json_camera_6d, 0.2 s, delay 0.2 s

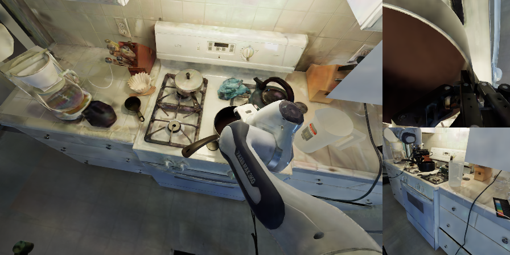R 148 62 733, -26 29 92, -39 84 -37, 5. Camera 804, 0 -47 -89
{"arm": {"position": [0.148, 0.062, 0.733], "rotation": [0.884, 0.456, 0.108, -0.389, 0.842, -0.374], "gripper": 0.005}}

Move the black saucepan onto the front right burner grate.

{"arm": {"position": [0.201, 0.079, 0.720], "rotation": [0.901, 0.397, 0.178, -0.302, 0.865, -0.402], "gripper": 0.000}}
